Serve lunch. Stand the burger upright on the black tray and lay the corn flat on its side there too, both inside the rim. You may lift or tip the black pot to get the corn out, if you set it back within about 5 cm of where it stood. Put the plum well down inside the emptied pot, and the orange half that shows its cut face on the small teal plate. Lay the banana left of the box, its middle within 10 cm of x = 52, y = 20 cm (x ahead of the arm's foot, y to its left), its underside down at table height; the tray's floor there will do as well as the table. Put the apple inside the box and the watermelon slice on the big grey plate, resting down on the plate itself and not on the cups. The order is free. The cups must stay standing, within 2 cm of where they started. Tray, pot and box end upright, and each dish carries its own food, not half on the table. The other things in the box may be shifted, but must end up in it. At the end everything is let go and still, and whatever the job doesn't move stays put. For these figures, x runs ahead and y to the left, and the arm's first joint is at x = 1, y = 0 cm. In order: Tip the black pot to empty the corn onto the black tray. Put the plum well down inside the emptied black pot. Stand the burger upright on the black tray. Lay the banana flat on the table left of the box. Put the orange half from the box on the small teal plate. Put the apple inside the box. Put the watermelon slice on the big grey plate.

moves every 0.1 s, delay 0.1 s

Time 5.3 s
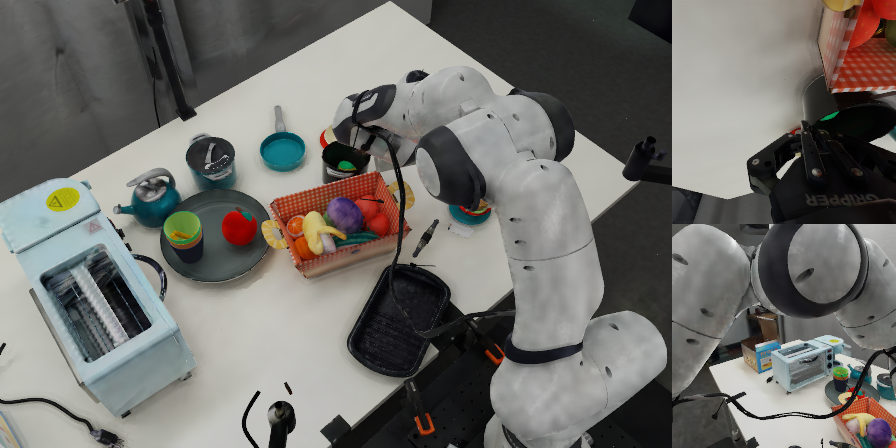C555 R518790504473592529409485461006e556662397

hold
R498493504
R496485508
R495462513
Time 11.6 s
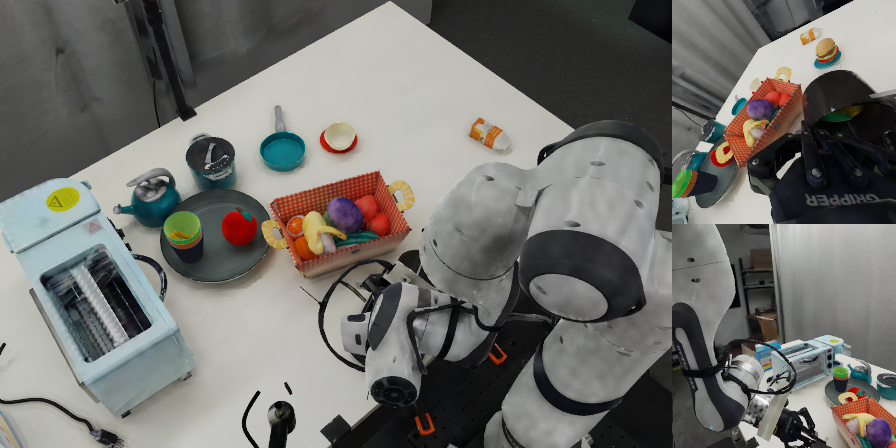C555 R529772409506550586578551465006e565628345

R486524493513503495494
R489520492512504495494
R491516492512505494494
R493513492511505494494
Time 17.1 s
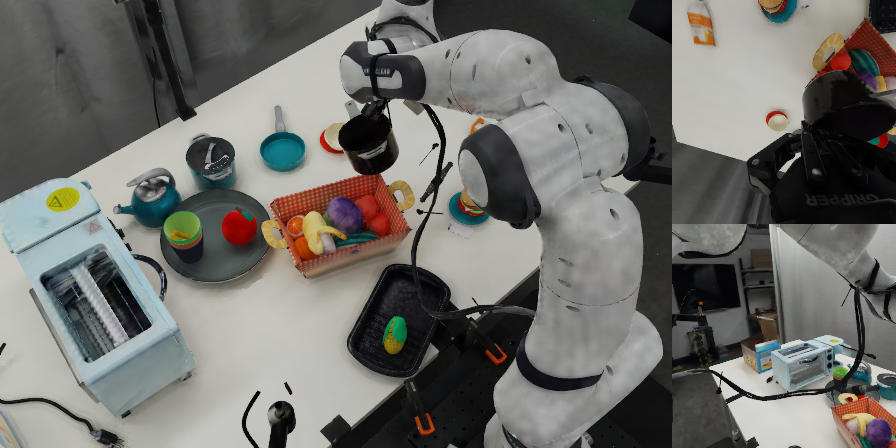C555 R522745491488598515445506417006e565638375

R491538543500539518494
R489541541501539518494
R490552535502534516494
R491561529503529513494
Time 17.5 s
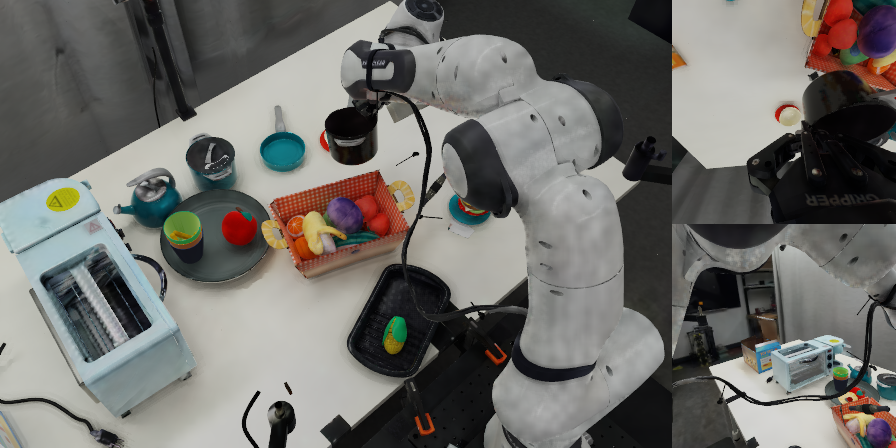C555 R519755501477595521418493443006e561645383

R497569519502520508494
R501572511501513505494
R505563507501507503494
R507552506501504502494
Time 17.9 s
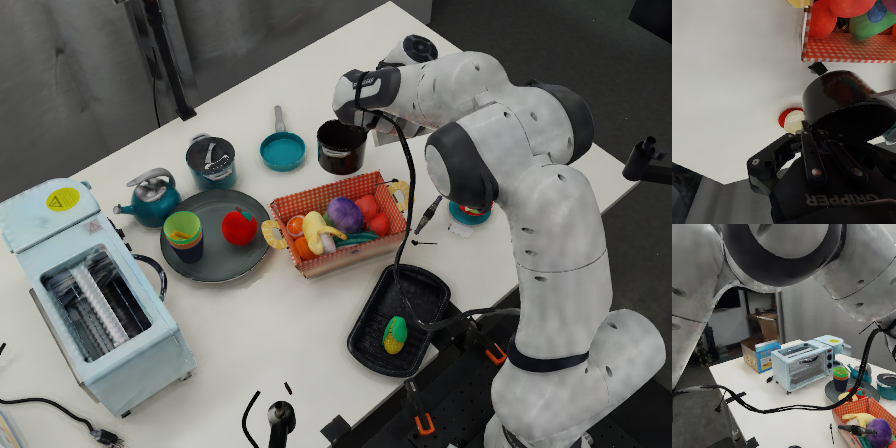C555 R516774504473592527410486459006e558653391

R507538506
R506528506
R505521506
R505519505
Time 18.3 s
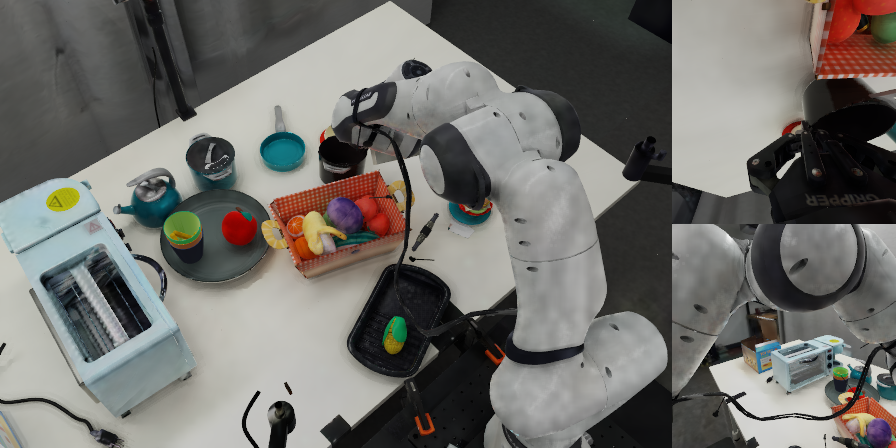C555 R516786504473592528409486461006e558660396

R505514504
R506510504
R506507505501501500529
R506504505501501500529
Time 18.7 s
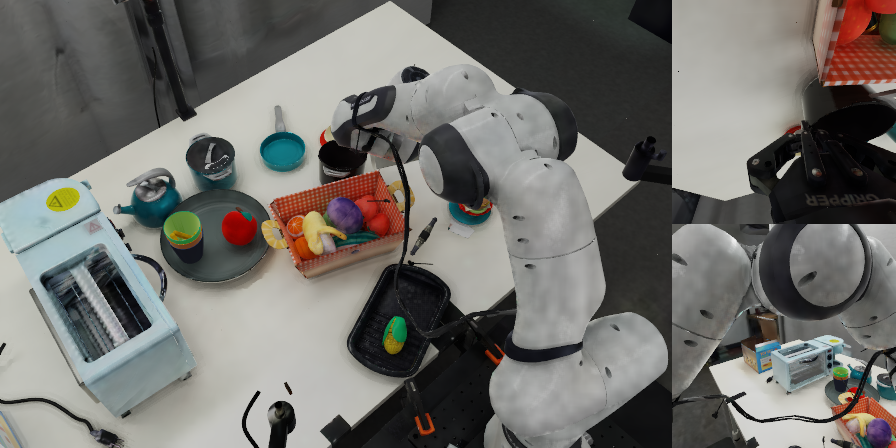C555 R516789504473592528409485461007e558662397

R506504505501501500528
R505505503501500500519
R504505501500500500510
R502504500
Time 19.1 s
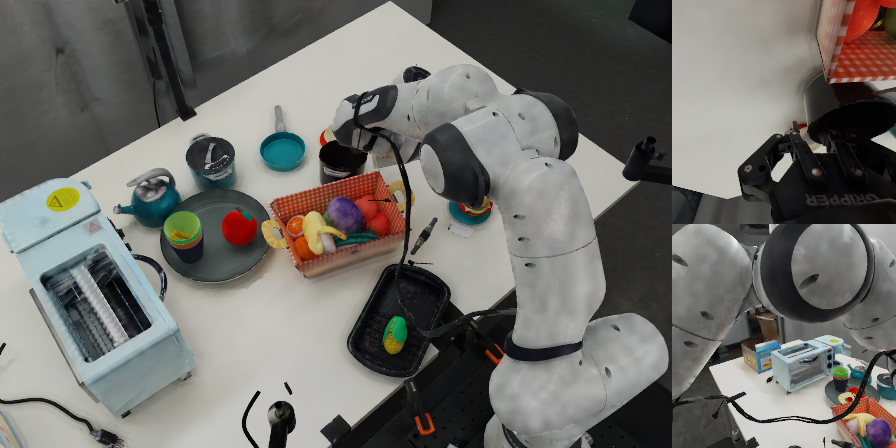C555 R517789505473592529409486462034e558662398

hold
hold
hold
hold
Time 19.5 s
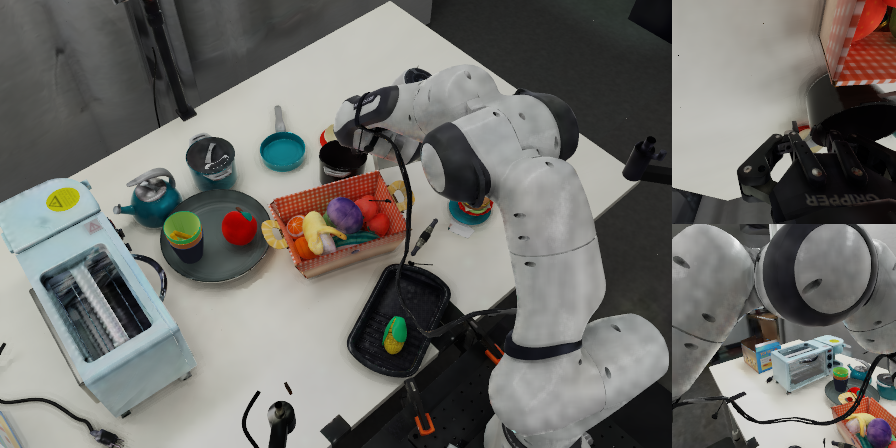C555 R518790506473592529409485462035e558663399

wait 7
R501491499
R501483499
R501466499
R501451498
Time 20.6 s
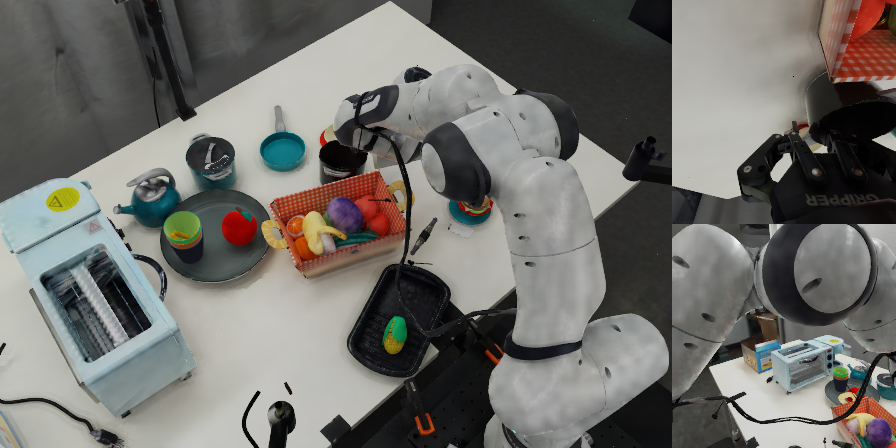C555 R517789506473592530409485461035e559662398

R499441488495493496500
R498437477491487493500
R494446454488481489500
R490456436488477487500
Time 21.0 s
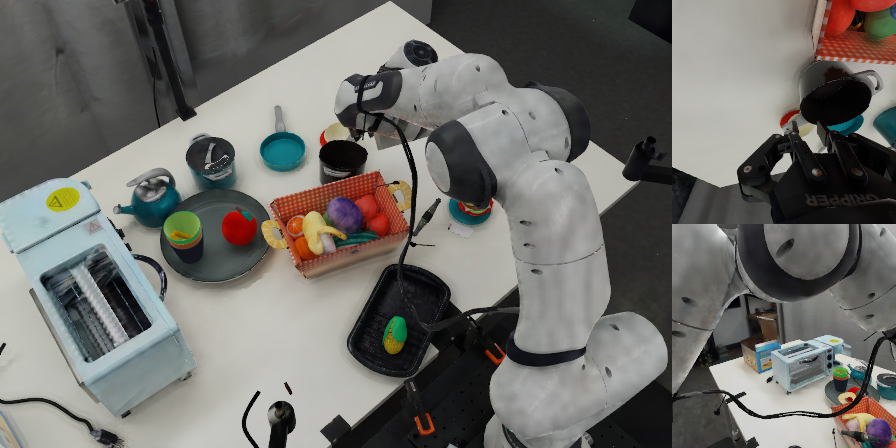C555 R516774506474593525413488453035e559655393

R487473419488476485540
R486487407489475484540
R487496404491476484540
R490500405493476484533
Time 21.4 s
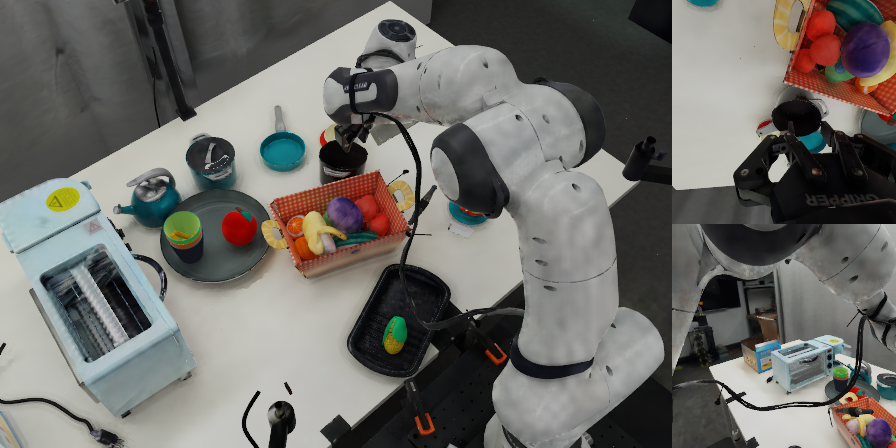C555 R510766487482598509427493432050e559646384

R495500416494479486524
R499498426496482487516
R503496443497487490507
R506495456498491492500
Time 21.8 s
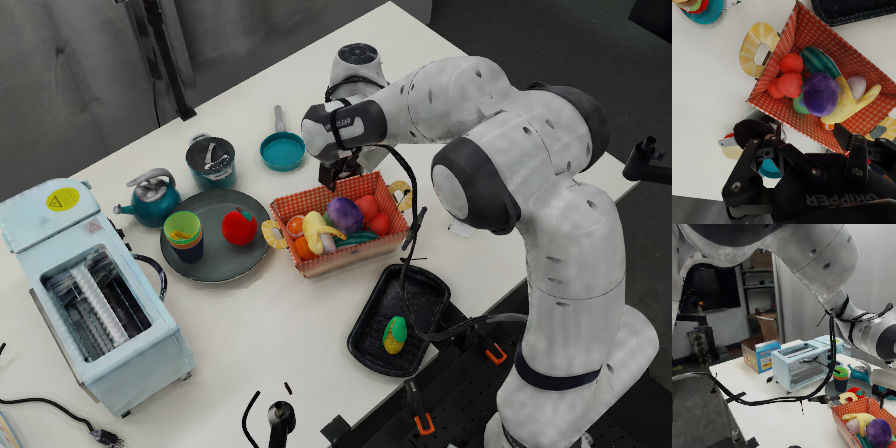C555 R504768465494600501444498417079e557641375

R508494472499496494500
R510494483499499496500
R510494489
R509494492
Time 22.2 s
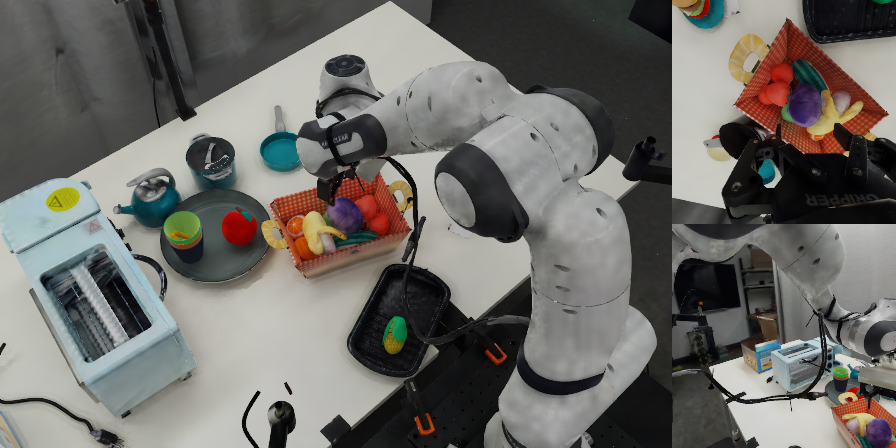C555 R504768458498600500450499413079e557639372

R508494493
R508493493
R507494493
R504495494
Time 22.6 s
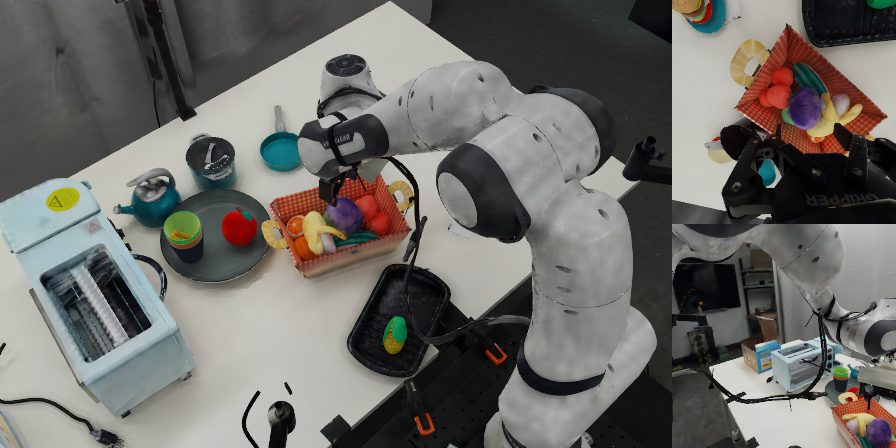C555 R505767457500600500450499414079e558638371

R502497496
R500499498
hold
R499502501
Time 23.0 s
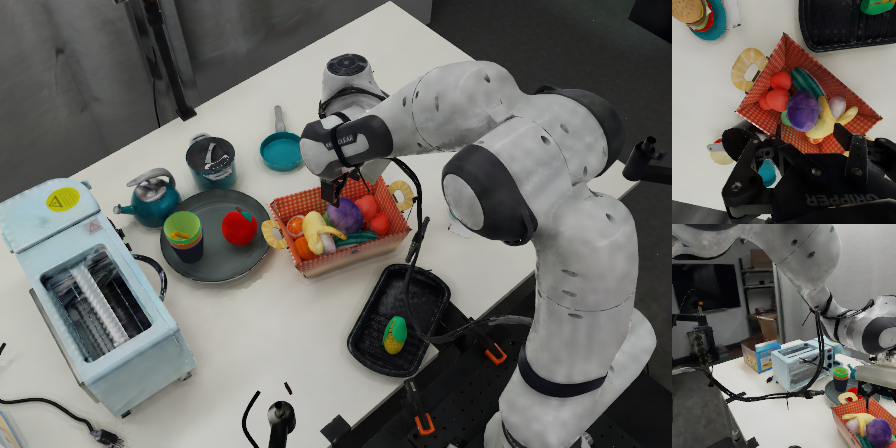C555 R506766456500600500449500414079e559637370

R499502502
R499502502
R499502502
R499502502
R499502502
R499502502
R499502502
R497513504500504500500
R496525505501508500500
R496541504501510500500
R495553504501509501500
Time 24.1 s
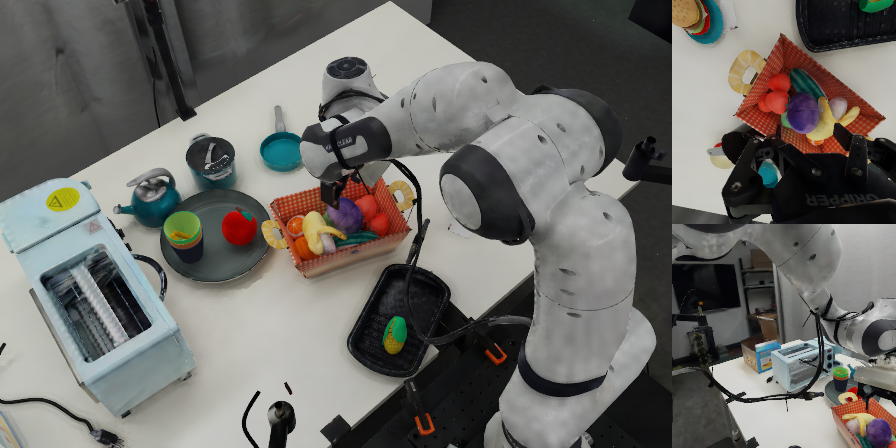C555 R507769455501600499445500416079e558638371

R496552503500507501500
R496547502500504501500
R494536502500503502500
R492527503500502503500
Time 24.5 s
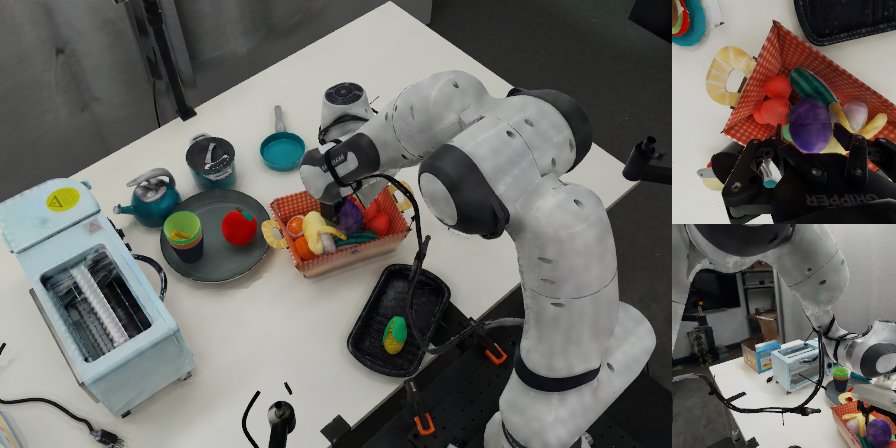C555 R508783455503600500441501419079e553643376

R493513501500502503500
R494503498500502503500
R494499498500502503460
R493498498500502504460
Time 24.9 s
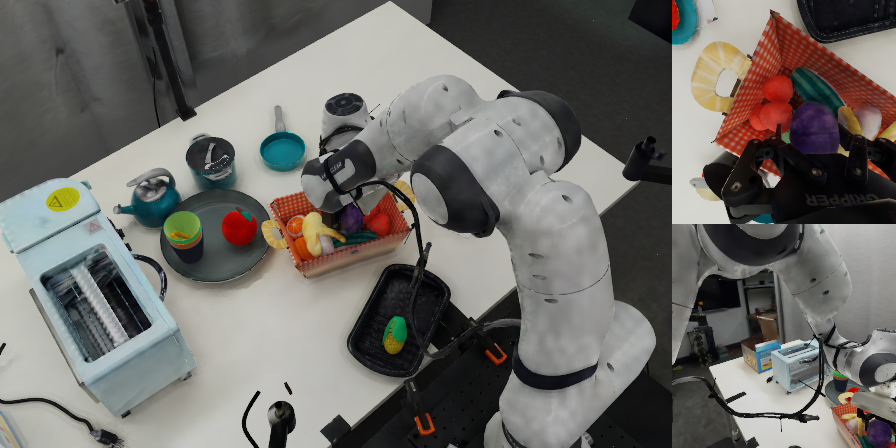C555 R508788455503600500441502419078e551646378

R493498498500502504460
R494498498500502503460
R495499498500502503460
R495499498500502503460
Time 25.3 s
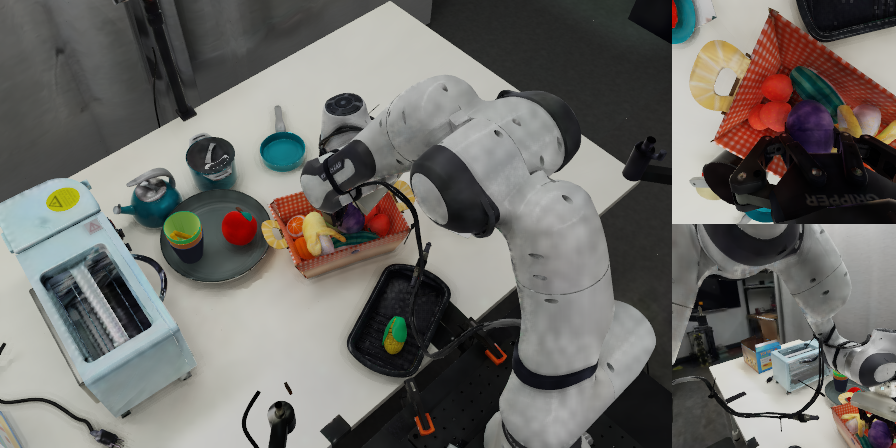C555 R507788455503600500441502420057e551646378

R495499498500501503460
R497499498500500502460
R499499498
R501499498
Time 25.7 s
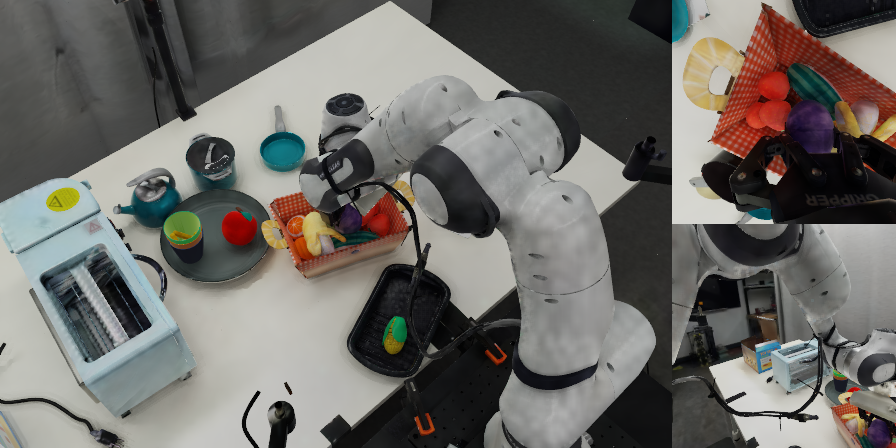C555 R506788455501600500439501421057e551646378

R502499499
R502498499
R502491499
R502484500
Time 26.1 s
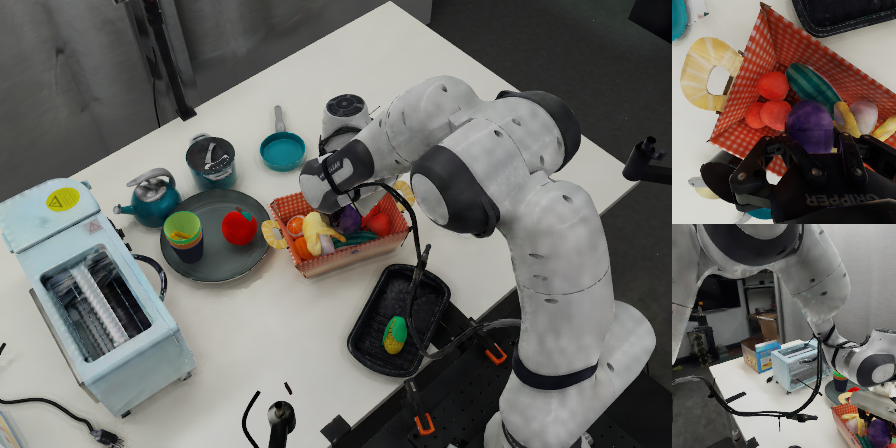C555 R506788455500600500439501420057e551645378

R501467500
R502453499
R503445498
R505443497
